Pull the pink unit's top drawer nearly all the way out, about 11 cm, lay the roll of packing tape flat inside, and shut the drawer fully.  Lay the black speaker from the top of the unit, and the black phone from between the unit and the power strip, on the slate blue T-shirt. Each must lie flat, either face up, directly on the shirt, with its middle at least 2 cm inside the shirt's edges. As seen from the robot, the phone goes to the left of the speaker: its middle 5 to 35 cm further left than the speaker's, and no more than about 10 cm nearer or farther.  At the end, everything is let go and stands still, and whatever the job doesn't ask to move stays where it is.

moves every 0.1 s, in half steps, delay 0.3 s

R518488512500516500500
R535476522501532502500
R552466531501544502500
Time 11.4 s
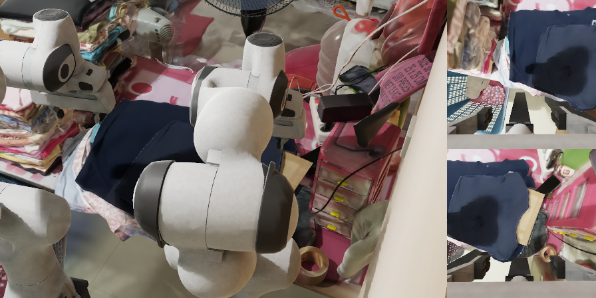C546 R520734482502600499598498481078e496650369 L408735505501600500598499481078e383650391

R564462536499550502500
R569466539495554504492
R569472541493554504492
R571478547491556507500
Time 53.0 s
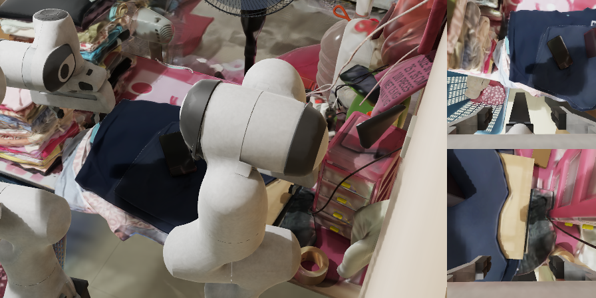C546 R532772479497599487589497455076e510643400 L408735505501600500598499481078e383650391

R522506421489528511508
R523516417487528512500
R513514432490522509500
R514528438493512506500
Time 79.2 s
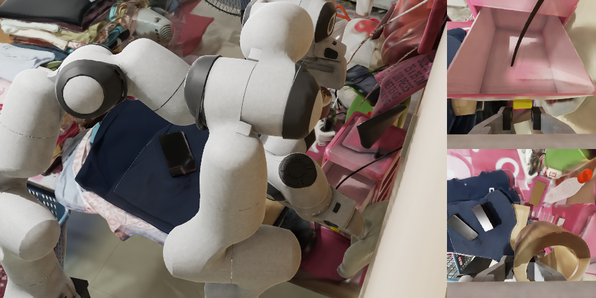C546 R545726517491596474594499466014e510646421 L556761449533590529581489443030e437665455

L500504508
L500504508
L501502510
L501500510
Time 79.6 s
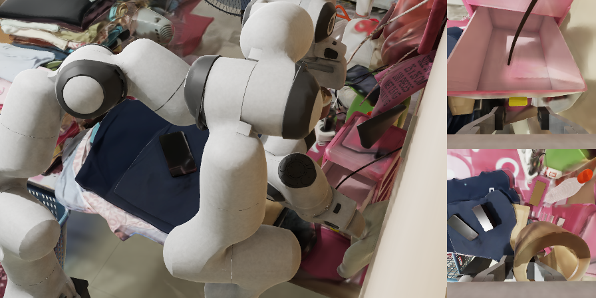C546 R545726517491596474594499466014e510646421 L556761447534590528581488442041e437665455

L495472504
L488442495
L467428507
L444420524
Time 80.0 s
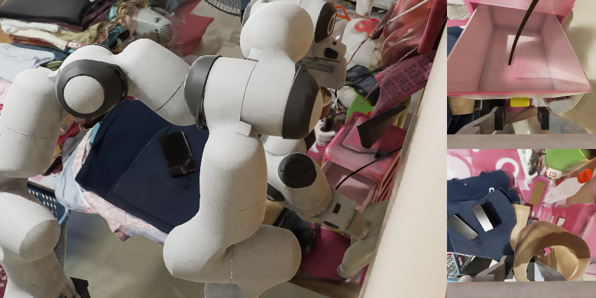C546 R545726517491596474594499466014e510646421 L556761448533590528581488443041e436664455

L427426537507502502500
L409442548509504502500
L400454552509504502500
L396464553506504500500
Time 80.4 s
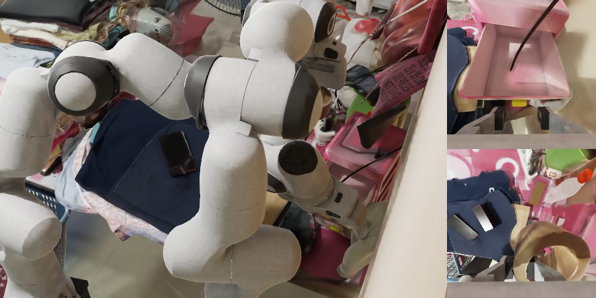C546 R545726517491596474594499466014e510646421 L554752450533591527582486445041e431661454

L412472541506504500500
L410474541508504500500
L407476540509504502500
L402474543509504502500
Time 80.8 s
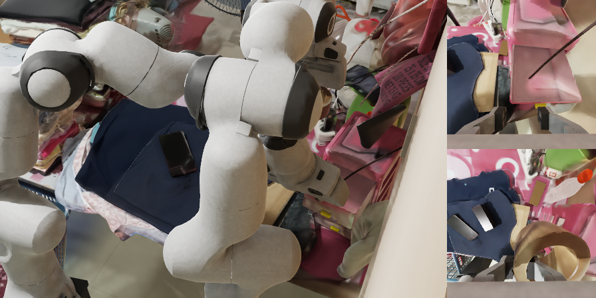C546 R545726517491596474594499466014e510646421 L544746459533591526582486445041e422654450

L413478538511502501500
L408482542510498506500
L403486541508494508500
L396486545507494511500
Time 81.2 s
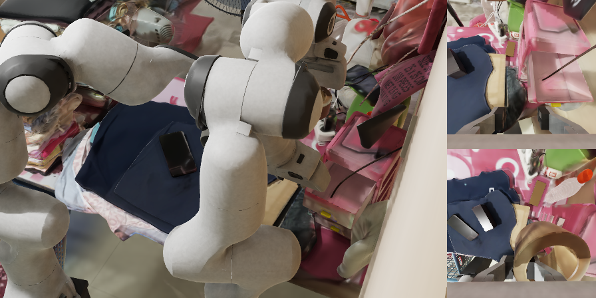C546 R545726517491596474594499466014e510646421 L535743465534591524581485444041e414648441

L411488539508494508500
R498502471504508499500 L406488544510492508500
R497504443505518496500 L404488545507492509500
R494504417509524495500 L396488545503492512500
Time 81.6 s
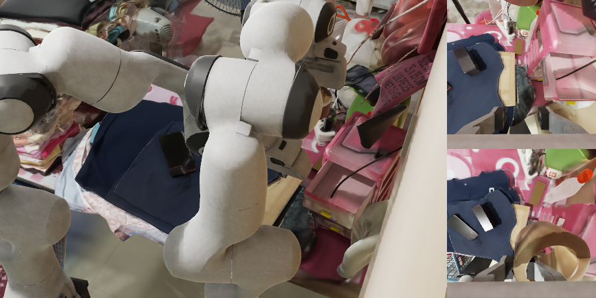C546 R545726517491596474594499466014e510646420 L524742471529593522584487447041e410645430

R493500415510522497500 L410488535505494509500
R490496403512522499500 L410486535503494510500
R488494397512524499500 L406484534503492510500
R488498389514528498500 L397484539499492513500
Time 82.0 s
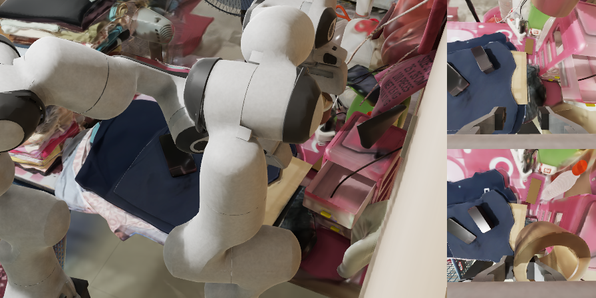C546 R545728511492597475590497457014e510645415 L513741478524595521586489451041e406644421

R487500406512522499500 L411484531503494510500
R493502407514524498500 L408484529501492510500
R497504407514526496500 L405484526501492510500
R502508402514528496500 L396484529499492511500
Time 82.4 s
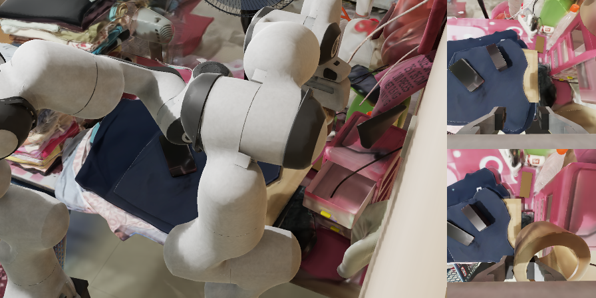C546 R545727499491598480584497446014e509643401 L502740485518596520589493455041e403644417

R500506417512522497500 L411484522500494508500
R513508418510514497500 L406482522500494506500
R525510418508506500500 L403482518498494507500
R537514417506504500500 L393482519496492507500
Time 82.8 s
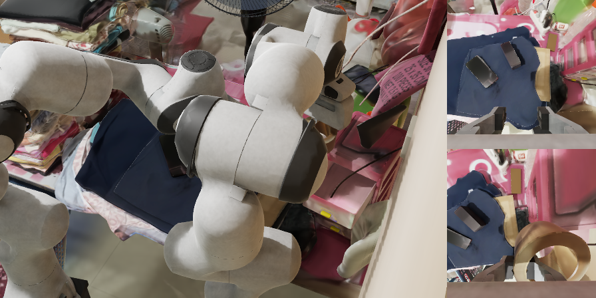C546 R546728488491599486576498435014e508644388 L491740490512598517591496459041e400644414

R533514431 L408484513498494507500
R540518433505498503500 L407482509499494504500
R545520436505496503500 L402482506499494502500
R552524434505496503500 L392482507496492501500
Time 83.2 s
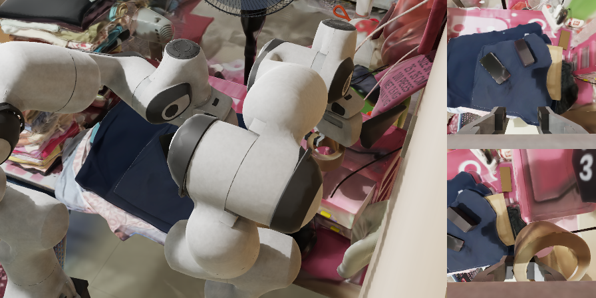C546 R552730477492599487573497431014e506646379 L479739495506599514593499464041e397644410

R543520445505496505500 L405484503498494501500
R524528460505496505500 L403482502498494501500
R510534475505494505500 L400482498498494501500
R500542484505494503500 L392482499496492501500
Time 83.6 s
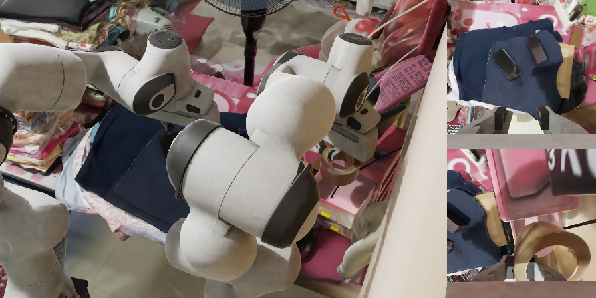C546 R559732470492599487572497431014e505646377 L468738498504599510594499467041e395645407

R496538486505494503500 L406484499498494499500
R499528488503496503500 L404484499498494499500
R501516489 L400484498498494499500
R504510491 L396484498496492499500
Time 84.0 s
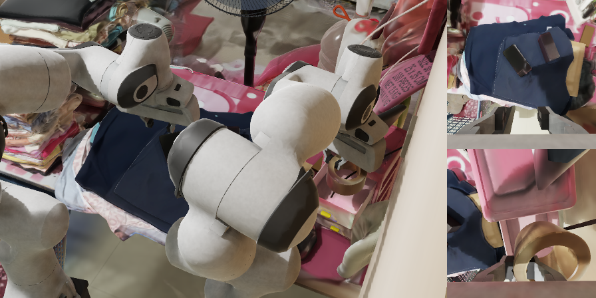C546 R560737468492599488573498431014e505647376 L456736500502600507596500471041e392646403

R504508491 L408486496498494501500
R504508491 L415486494500496500500
R502506491 L424488494501496502500
R500504494 L429490492
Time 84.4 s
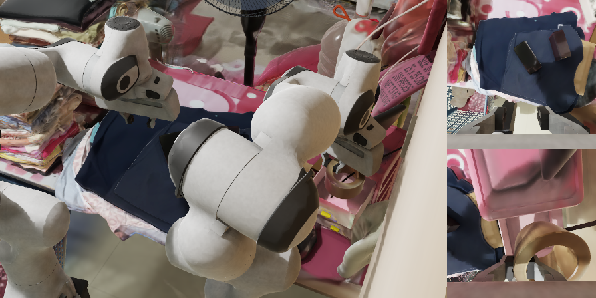C546 R560738467491599488573498431014e505647376 L444735501502600502597499475041e390647399

L434490493503498503500
L442492493
L448492491503500503500
L452494492
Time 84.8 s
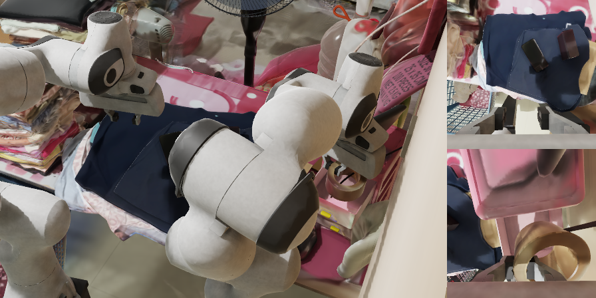C546 R561739466491599489574499432014e505647376 L436734502502600500598498478041e389648397

L454494492
L454494492503502503500
L456494489
L460494490
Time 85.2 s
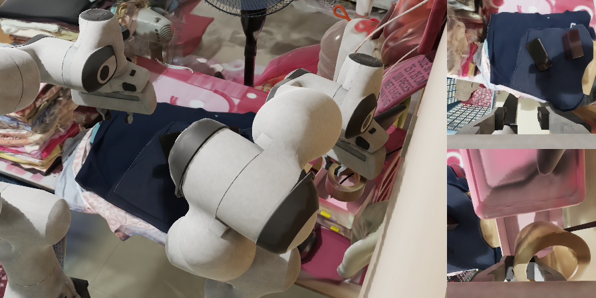C546 R561739466491599489574499432014e505647376 L433733503502600499598498479041e389648396

L466494489
L470494488
L473494487505502503500
L474494488505502503500
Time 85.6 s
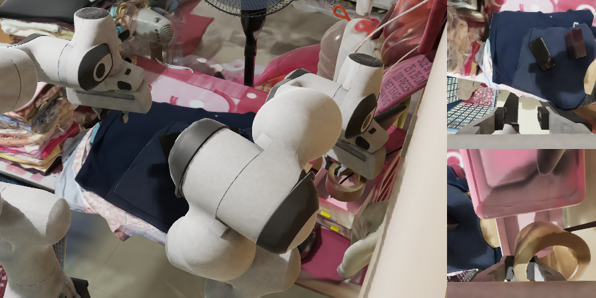C546 R561739466491599489574499432014e505647376 L430733503502600498598498480041e389648396

L474494488505502503500
L478494489
L485494492
L492496494
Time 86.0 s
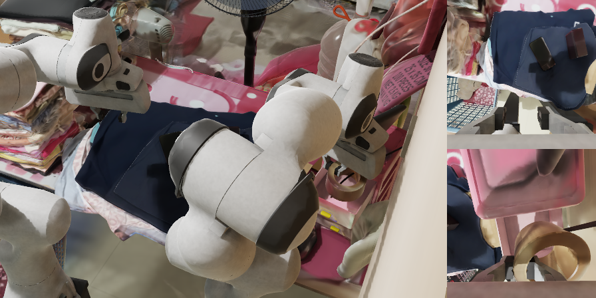C546 R561739466491599489574499432014e505647376 L429733503501600498598499479041e388649394

hold
hold
L503502503
L504502505
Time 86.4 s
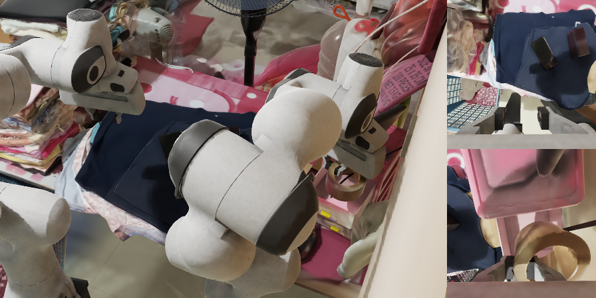C546 R560739466491599489574500432014e505647375 L426732501501600501598499479041e388650391

L504502505
L504502505
L504502505
L504502505
L504502505
L504502505
L504502505
L504502505
L504500505
L504498505
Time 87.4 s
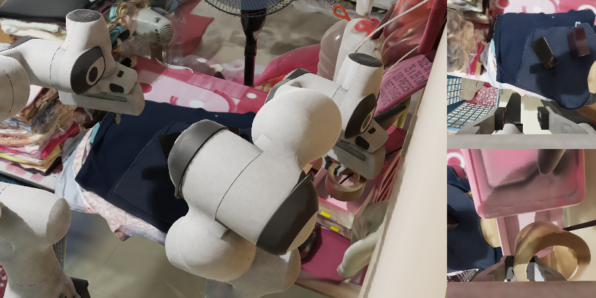C546 R560739466491599489574500433014e505647375 L426732501501600501598499479041e387650391

L504496505
L503498503
hold
hold
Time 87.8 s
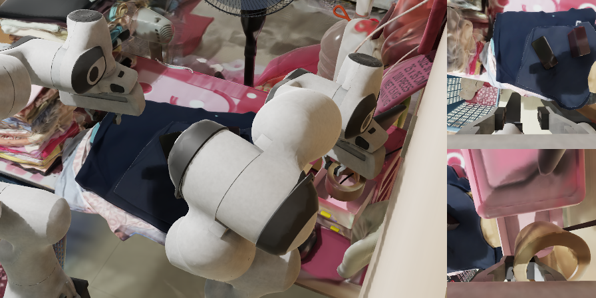C546 R560739466490599489574500433014e505647375 L427733502501600500598499479041e388650392

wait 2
R501514502
R502526501
R503538503
R505546505
R507550504
